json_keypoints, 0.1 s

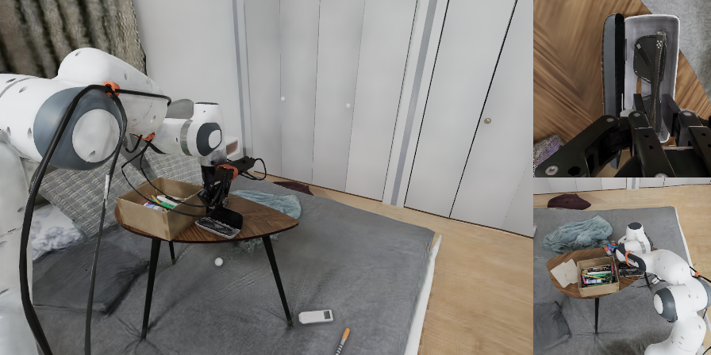R 603 24 83, 2 0 -100, -99 15 -2, 22. Camera -84 -475 567, 83 38 -41, 42 -91 -1
{"arm": {"points": [600.8, 23.9, 202.6, 623.6, 20.5, 83.0, 581.8, 26.6, 82.3]}}

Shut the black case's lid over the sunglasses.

{"arm": {"points": [600.9, 23.9, 231.2, 621.7, 20.4, 111.2, 580.3, 26.6, 111.1]}}
